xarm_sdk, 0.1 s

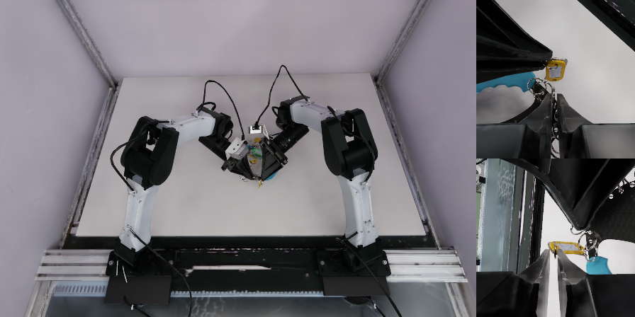R 256 -58 97, -54 76 -36, 64 10 -76, 3. L 260 -16 82, -55 -78 -30, -82 58 -2, 2. Camera -115 -1 853, 49 3 -87, 0 -100 -3
right.set_servo_cartesian([255.9, -58.0, 97.1, -115.4, -32.6, 50.0])
right.set_gripper_position(32)
left.set_servo_cartesian([260.3, -15.8, 82.3, -176.3, -72.6, -128.7])
left.set_gripper_position(18)

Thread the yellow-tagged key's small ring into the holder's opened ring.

right.set_servo_cartesian([255.7, -52.3, 103.0, -120.4, -39.1, 56.6])
right.set_gripper_position(0)
left.set_servo_cartesian([260.9, -16.9, 91.6, -167.5, -72.0, -138.0])
left.set_gripper_position(0)
